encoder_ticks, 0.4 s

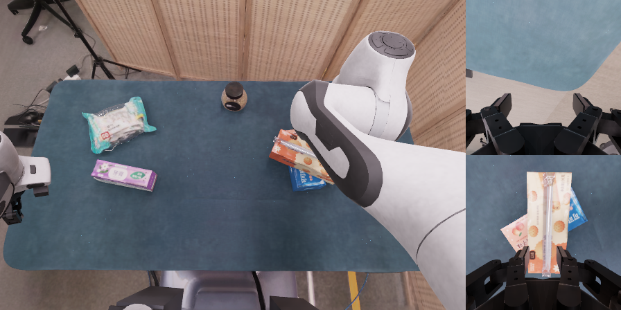R joints 48 8 -46 -122 8 128 62, 556 -224 220, 1 1 -100, -94 34 0, 36. L joints 29 -9 6 -149 44 137 23, 318 565 183, -19 44 -88, -92 -40 -1, 78. Camera 245 -7 838, 35 2 -94, 7 -100 0
2590,2134,1526,656,2136,3505,2753,36,2381,1947,2122,356,2553,3607,2306,78

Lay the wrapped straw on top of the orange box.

2611,2121,1508,643,2115,3499,2773,36,2381,1947,2122,356,2553,3607,2306,78
